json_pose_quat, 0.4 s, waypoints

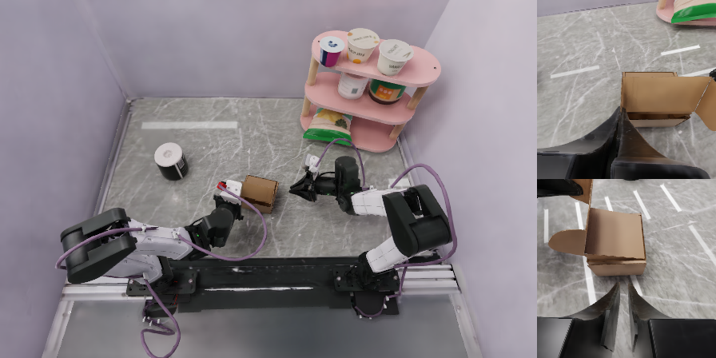R 275 -93 101, 26 93 -26, 96 -28 -2, 13. L 241 85 127, 95 -27 -18, -27 -96 -1, 1. Camera -187 17 949, 51 -3 -86, -2 -100 3
{"right": {"position": [0.275, -0.093, 0.101], "rotation": [0.370, -0.638, -0.475, -0.481], "gripper": 0.013}, "left": {"position": [0.241, 0.085, 0.127], "rotation": [0.086, 0.759, -0.108, 0.636], "gripper": 0.001}}

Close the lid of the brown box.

{"right": {"position": [0.276, -0.093, 0.101], "rotation": [0.369, -0.638, -0.475, -0.481], "gripper": 0.012}, "left": {"position": [0.239, 0.083, 0.113], "rotation": [0.086, 0.749, -0.105, 0.648], "gripper": 0.000}}
